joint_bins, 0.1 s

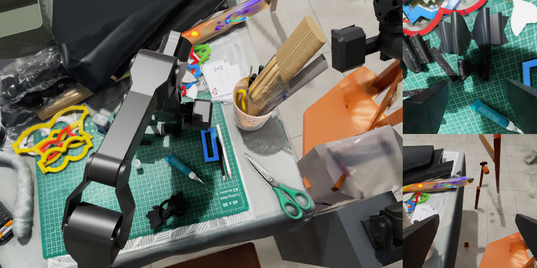R joints 1 69 73 -44 -1 -1, 350 -303 276, 76 2 -64, 3 -100 1, 86. L joints -35 133 117 -75 0 -10, 368 55 53, 0 0 -100, -41 -91 0, 58. Camera 96 72 778, 30 -10 -95, -32 -95 0

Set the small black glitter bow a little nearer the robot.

128 128 128 128 128 128 255 128 128 123 135 128 128 174
